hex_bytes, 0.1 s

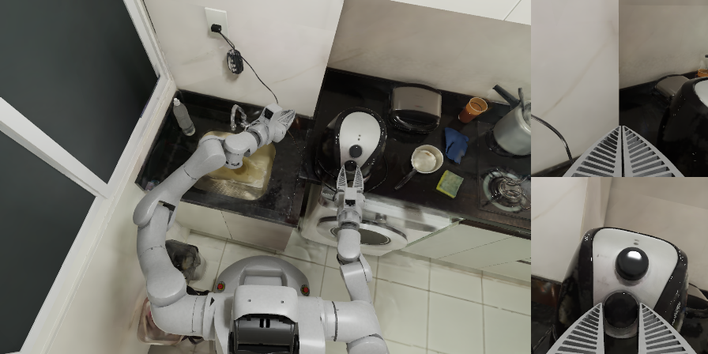R 332 1051 484, 18 22 96, 97 -22 -13, 40. L 110 946 661, 57 43 70, 78 -1 -63, 0. Camera 1289, 1 92 40, 100 -1 0

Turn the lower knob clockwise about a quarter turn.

8007FF8007BC8008E3B2F800800800800800800FFF
